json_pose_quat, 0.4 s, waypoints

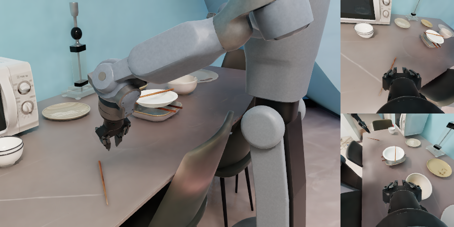R 471 -240 163, 15 57 -81, 97 -25 0, 19. L 277 521 101, 46 -35 -82, -29 -93 23, 25. Camera -386 1129 541, 56 -75 -36, -80 -60 0
{"right": {"position": [0.471, -0.240, 0.163], "rotation": [0.190, -0.751, -0.582, -0.247], "gripper": 0.019}, "left": {"position": [0.277, 0.521, 0.101], "rotation": [0.153, 0.946, -0.113, 0.261], "gripper": 0.025}}

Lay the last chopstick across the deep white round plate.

{"right": {"position": [0.470, -0.243, 0.163], "rotation": [0.190, -0.751, -0.582, -0.246]}, "left": {"position": [0.264, 0.574, 0.055], "rotation": [0.072, 0.921, -0.310, 0.224], "gripper": 0.026}}
